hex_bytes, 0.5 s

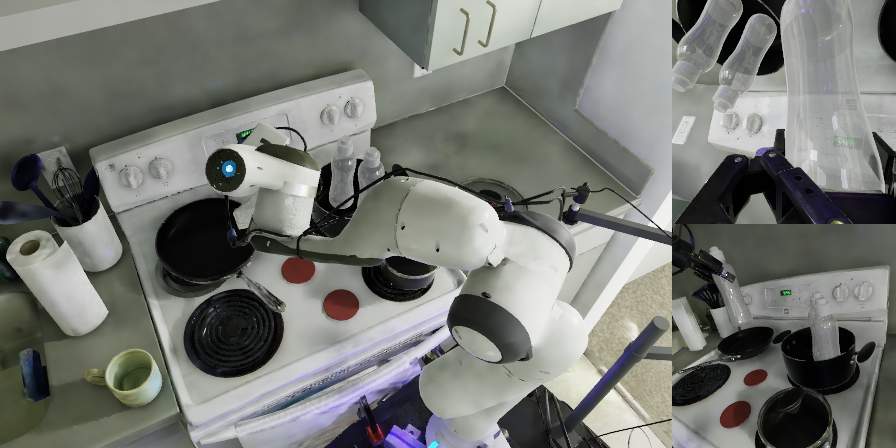R -136 824 849, 11 70 71, -97 23 -8, 66. Camera 1147, 0 76 65, 100 0 0

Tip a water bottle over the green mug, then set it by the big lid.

8D4AD45D0752821619B38
